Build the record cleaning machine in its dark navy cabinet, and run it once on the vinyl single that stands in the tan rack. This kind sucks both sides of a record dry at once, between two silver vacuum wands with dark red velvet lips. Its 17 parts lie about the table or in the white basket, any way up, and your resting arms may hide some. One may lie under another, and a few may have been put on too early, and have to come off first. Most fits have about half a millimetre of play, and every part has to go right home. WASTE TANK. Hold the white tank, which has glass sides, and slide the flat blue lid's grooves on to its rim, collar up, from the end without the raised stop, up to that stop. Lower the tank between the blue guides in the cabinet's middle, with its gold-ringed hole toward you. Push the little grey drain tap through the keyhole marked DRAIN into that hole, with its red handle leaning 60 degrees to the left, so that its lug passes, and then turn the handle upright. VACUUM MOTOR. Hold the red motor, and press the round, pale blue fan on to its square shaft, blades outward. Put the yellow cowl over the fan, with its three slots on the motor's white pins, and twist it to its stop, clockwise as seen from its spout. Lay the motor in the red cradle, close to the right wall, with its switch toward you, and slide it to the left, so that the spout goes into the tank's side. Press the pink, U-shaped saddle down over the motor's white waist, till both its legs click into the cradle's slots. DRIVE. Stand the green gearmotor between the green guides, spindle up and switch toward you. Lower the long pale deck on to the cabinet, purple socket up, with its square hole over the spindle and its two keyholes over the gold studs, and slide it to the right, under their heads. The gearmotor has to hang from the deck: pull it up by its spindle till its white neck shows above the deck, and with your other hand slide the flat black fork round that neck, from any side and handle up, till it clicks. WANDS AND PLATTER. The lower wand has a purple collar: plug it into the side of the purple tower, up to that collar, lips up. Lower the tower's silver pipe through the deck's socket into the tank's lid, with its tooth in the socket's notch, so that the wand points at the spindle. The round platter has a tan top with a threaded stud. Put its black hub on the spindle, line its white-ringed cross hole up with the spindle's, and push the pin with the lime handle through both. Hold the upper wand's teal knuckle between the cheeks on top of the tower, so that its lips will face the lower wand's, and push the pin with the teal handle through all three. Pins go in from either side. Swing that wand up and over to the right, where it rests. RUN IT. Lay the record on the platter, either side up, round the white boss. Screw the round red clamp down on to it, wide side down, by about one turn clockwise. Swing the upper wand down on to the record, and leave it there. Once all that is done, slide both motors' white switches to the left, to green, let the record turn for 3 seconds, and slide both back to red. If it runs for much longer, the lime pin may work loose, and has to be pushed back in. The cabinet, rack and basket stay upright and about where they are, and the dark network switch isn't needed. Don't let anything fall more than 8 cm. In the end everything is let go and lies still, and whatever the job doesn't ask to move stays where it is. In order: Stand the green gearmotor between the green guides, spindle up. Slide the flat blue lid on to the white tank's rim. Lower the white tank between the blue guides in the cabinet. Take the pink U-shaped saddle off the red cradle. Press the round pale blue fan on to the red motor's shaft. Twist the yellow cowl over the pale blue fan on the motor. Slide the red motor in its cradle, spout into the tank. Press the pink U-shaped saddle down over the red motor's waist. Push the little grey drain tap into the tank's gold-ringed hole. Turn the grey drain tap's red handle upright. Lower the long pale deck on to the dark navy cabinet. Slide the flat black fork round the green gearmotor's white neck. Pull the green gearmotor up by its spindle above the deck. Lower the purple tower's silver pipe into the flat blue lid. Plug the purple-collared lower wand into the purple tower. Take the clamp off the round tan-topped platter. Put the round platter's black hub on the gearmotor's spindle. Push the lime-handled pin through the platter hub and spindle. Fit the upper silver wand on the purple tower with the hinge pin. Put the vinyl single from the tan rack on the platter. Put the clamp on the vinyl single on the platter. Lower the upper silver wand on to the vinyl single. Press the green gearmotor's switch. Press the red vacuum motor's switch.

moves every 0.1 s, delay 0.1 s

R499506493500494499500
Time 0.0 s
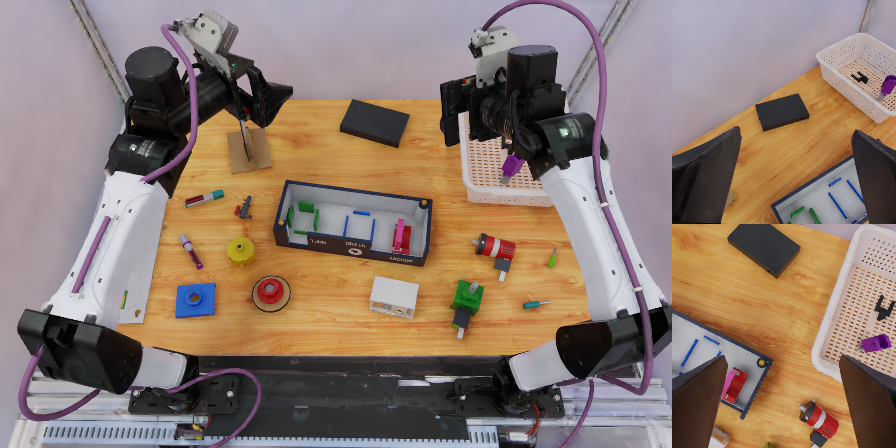C559 R554652397476552582595495531085 L474631400568503573573497432084

R497512487500487499500
R501527470498478497500
R505531457500471496500
R510535446501467496500
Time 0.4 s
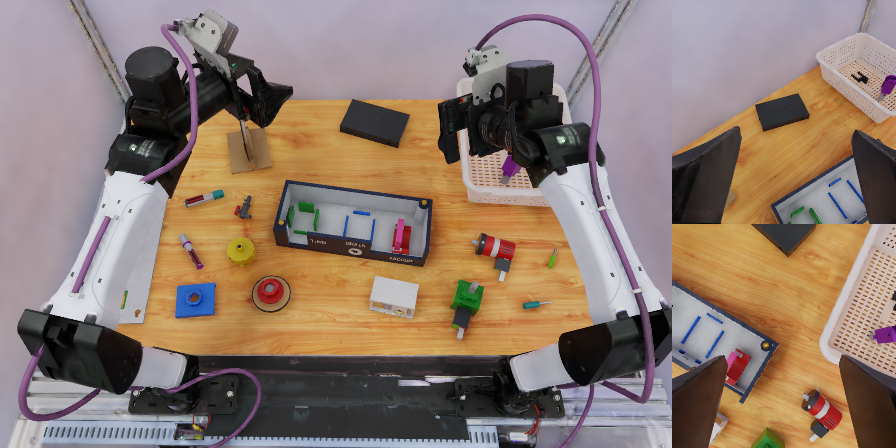C559 R555662392469559575592497540085 L474631400568503573573497432084

R510537442502464496500
R509542441502462496500
R509549439500461496500
R509553437498461495500
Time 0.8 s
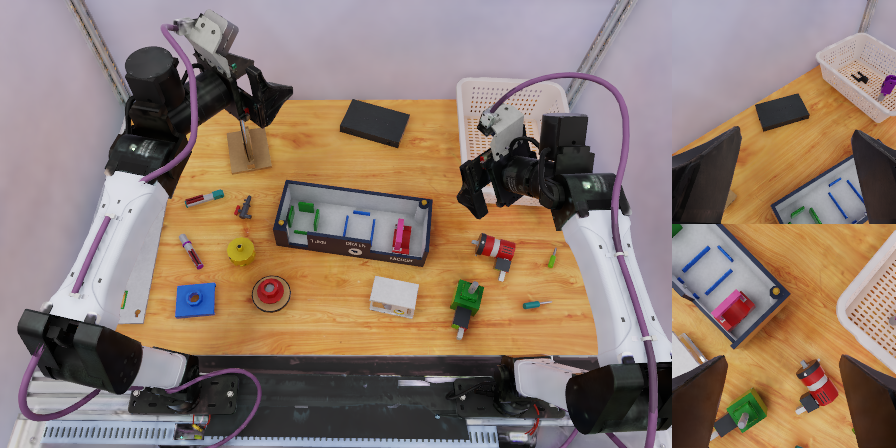C559 R562676375453563562578496563085 L474631400568503573573497432084

R508553436498461496500
R508551438498462496500
R509550439498463497500
R509550449499468497500
